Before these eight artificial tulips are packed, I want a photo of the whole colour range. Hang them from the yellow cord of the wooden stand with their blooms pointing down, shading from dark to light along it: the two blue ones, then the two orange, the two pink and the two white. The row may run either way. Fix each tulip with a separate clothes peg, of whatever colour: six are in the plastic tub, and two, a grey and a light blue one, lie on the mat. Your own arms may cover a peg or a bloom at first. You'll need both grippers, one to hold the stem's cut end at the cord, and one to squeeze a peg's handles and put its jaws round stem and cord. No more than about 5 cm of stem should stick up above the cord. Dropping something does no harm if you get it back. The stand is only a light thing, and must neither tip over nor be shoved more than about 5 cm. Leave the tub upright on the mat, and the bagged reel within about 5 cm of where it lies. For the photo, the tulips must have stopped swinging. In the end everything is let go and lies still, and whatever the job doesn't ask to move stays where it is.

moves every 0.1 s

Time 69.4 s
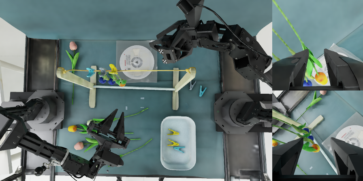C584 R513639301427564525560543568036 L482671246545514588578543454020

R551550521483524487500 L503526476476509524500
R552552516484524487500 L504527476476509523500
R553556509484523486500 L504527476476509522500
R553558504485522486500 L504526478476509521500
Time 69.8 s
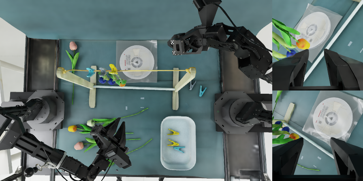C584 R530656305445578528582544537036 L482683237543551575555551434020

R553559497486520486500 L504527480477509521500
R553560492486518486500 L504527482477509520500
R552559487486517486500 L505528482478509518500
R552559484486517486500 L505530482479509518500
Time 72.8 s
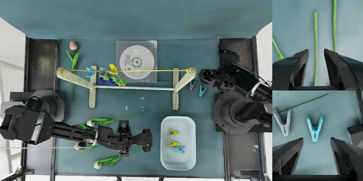C584 R580724277499600493594498465038 L481729218498600500500500400020

R497519497489500505511 L501514502
R496528497486502506507 L499523502
R496532496486502505500 L497529503
R496530497490502504500 L496528503
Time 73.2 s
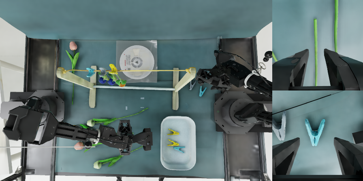C584 R579734276494597478594498466046 L482735219499600500500500400020

R497527497494502503500 L496525502
R497521499498502502500 L497520501
R498516499 L496517501
R498512500 L496513501
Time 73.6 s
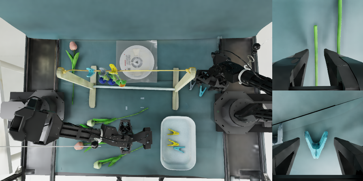C584 R579741275492596475594499465046 L482741219499600500500500400020

R499509499 L497511501
R499506499 L496509502
R499504499 L496507501
R499502499500500500473 L496506502500499501479
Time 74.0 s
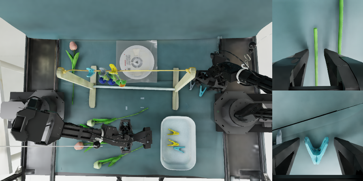C584 R579744275492596475593499464041 L482743219500600499500499400015

R499501499500500500473 L496505502500499501479
R499500498500500500483 L496504502501499501491
R499500499 L496504501
L496504501
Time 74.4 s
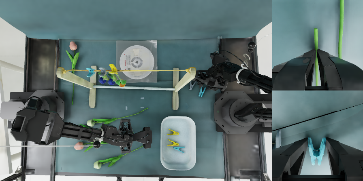C584 R579744275492596474593498464022 L482743219500600499501499400000

L495504501
L496504501
R500492500 L496496501
R500485500 L497488500
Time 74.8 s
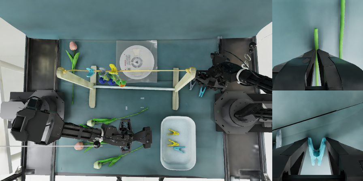C584 R579743275492596475593499464022 L481743219499600500501500400000

R499467499 L497472501
R499452501 L500455499
R497440504 L505444498
R498435504 L507443497499500497500
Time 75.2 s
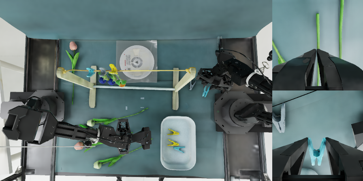C584 R579727274492596474593498464022 L479732220495600501501501400000

R498456504 L507459498499500497500
R498477504 L506475498499500497500
R498492505 L506486497499500497500
R497494505 L506488497499500496500
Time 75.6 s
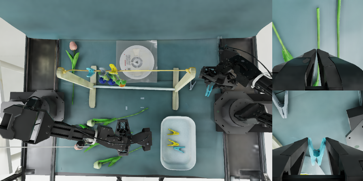C584 R579720274492596474593498464022 L479727220495600501501501400000

R497495505 L506488497498500496500
R497495505 L505490498499500497500
R498497503 L503494498
R499498502 L502497499
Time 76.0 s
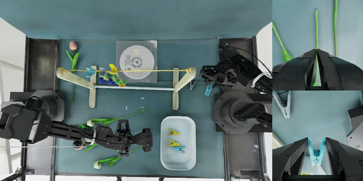C584 R579719275492596475593499464022 L481724219498600500501500400000

hold
hold
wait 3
L499511501500500500521
L498521501500499500521
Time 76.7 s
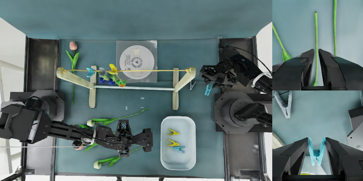C584 R579719275492596475593499464022 L481725219500600500501500400012

L496534501500499501515
L493544502
L492545502501499503500
L492542502501499503500
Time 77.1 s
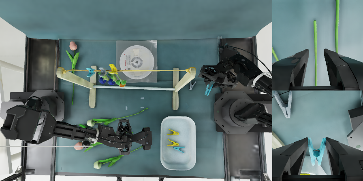C584 R579719275492596475593499464022 L482735219501600499501499400020

L493535502501499504500
L493530502501499504500
L493524502500499503500
L492522502500499503500
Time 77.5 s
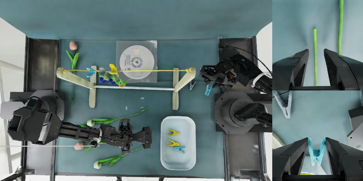C584 R579719275492596475593499464022 L482741219501600499502499400020

L492519502501499503500
L492518502501499504500
L492515502501499504500
L493512502501500503500
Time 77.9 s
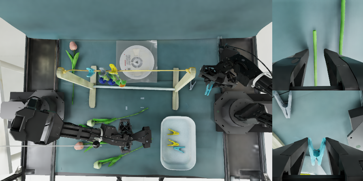C584 R579719275492596475593499464022 L482743219501600499502499400020

L493511502
L492511502501499503500
L492510502500499503500
L494509502
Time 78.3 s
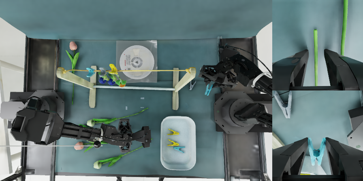C584 R579719275492596475593499464022 L481744219500600500502500400020

L496505501
L496505500
L497505501
L496505501
L497505501
L496505501
L497505501
L497505501
L496505501
L497505501
L497503501
L497499500
L497500501500500502479
L497500500500500501479
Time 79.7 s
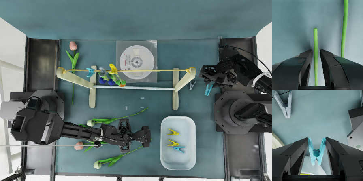C584 R579719276492596475593499464022 L480744219499600500502500400006

L498500500500500501491
hold
hold
hold
L499492500
